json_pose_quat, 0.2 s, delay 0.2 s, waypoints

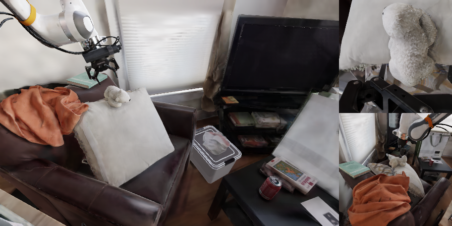R 631 167 476, 22 -11 -97, -79 57 -24, 89. Camera 50 -383 762, 80 28 -54, 36 -93 4
{"arm": {"position": [0.631, 0.167, 0.476], "rotation": [0.072, -0.455, 0.882, -0.101], "gripper": 0.089}}

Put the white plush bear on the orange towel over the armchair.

{"arm": {"position": [0.651, 0.159, 0.396], "rotation": [0.075, -0.455, 0.881, -0.103]}}
